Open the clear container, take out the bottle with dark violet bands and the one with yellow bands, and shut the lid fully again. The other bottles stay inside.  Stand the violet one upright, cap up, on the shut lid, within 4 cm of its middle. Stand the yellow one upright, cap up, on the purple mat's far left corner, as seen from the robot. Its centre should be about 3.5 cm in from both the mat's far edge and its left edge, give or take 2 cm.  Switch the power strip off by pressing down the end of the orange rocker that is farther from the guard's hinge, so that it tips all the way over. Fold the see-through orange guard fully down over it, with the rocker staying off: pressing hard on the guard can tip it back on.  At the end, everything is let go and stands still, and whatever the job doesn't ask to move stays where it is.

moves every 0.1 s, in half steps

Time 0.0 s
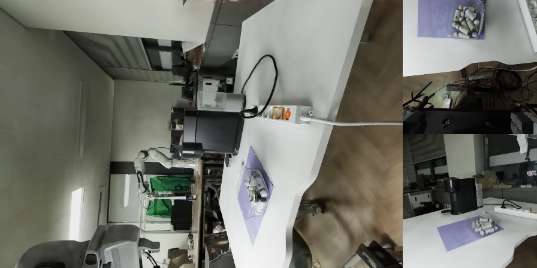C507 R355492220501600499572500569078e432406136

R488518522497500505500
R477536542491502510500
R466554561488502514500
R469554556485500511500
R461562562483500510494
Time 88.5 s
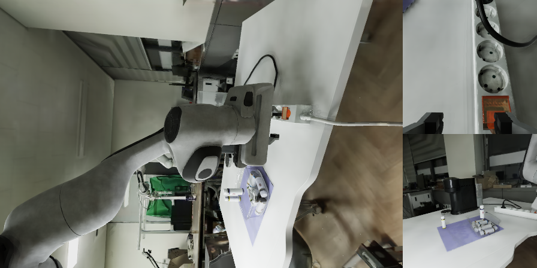C507 R383565300468593518548500588047e389431219

R501508504
R501506504
R501506504
R499506504
R499506504
R499506504
R499506504
R499504506
R499504506
R498502508
R499500506
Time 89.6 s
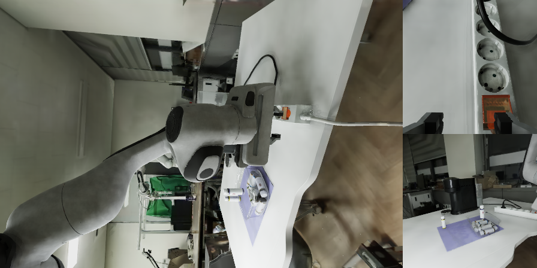C507 R383566300468593518548500588047e388432219

R499500504
hold
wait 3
R500506500
R500512500
R500518500
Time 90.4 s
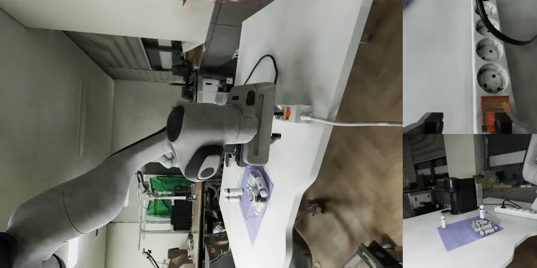C507 R383567300468593517548500588047e388432220

R500520500
R500520500
R500518502
R501514504
R501508504
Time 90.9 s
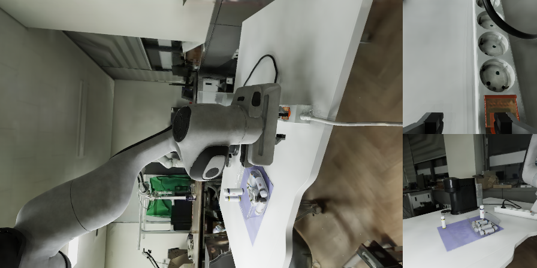C507 R382569300468593517547500588047e388434221

R501506504
R501506504
R501506504
R501506504
R501506504
R501506504
R501506502
R501506502
R501506502
R501506502
R501506502
R501506502
R501492502
R501478502
R501460502
R501442502
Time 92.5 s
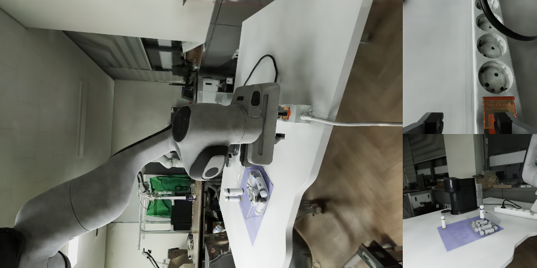C507 R382569301467593518547500588047e388433221

R508434484500500500514
R516430461498500500514
R523434436496500499524
R525436420494500499516
R520448429494498499509
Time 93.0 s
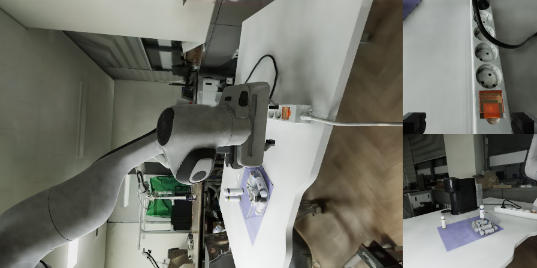C507 R385561298467592520548499587079e390428217

R513460443
R507470458
R504480468
R503484472
R503484474
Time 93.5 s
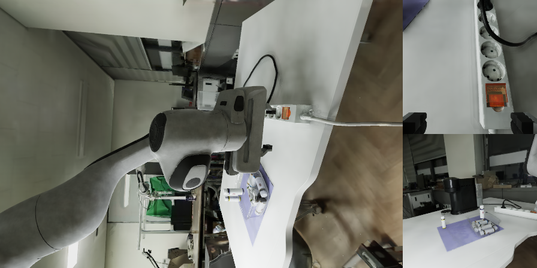C507 R386558295467593519548499588078e391424213

R502484478
R500484484
R498488491
R499494496
hold
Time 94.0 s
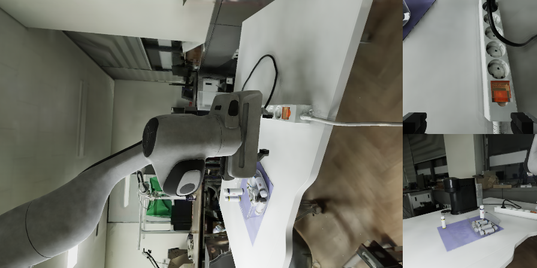C507 R386556292468593518547499588078e391422211

R500504502
R499506504
R499506504
R499506504
R501506504
R500506506
R500506506
R500506506
R500506506
R500504506
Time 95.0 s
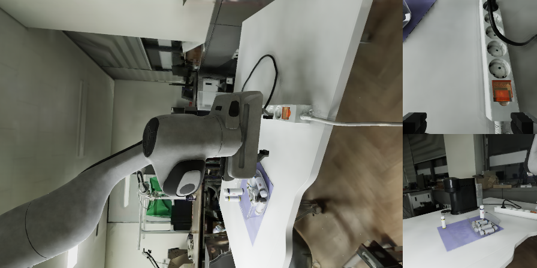C507 R386556291467593517547500588078e392422211

R500504506
R500502506
R501502504
hold
hold
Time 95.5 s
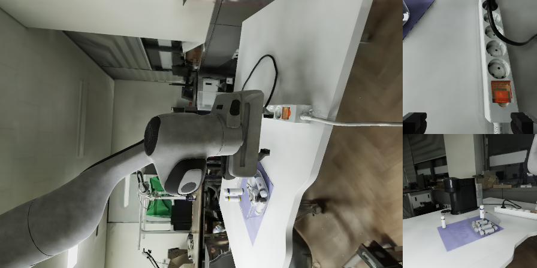C507 R386557292468593517547500588078e391422211

hold
hold
hold
hold
hold
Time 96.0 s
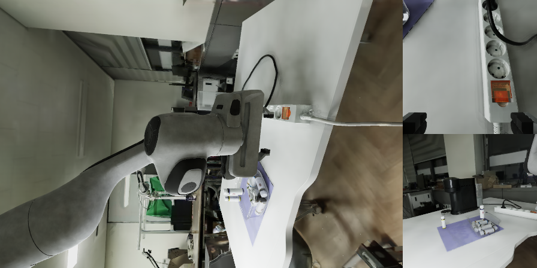C507 R386557292468593517547500588078e391422211

done
